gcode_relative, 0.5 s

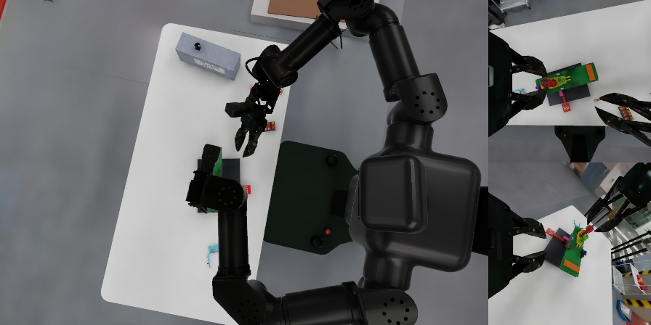R 403 -92 122, 15 75 -65, 67 -56 -49, 34. L 481 71 187, 0 1 -100, -100 3 0, 33. Camera 368 57 1193, 2 -11 -99, -98 -22 1

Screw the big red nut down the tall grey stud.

T1 G91 G1 X0.0 Y0.0 Z0.0 A0.0 B0.0 C0.0 S33.9
T2 G91 G1 X-0.1 Y0.1 Z-0.2 A-0.1 B0.2 C9.2 S34.0
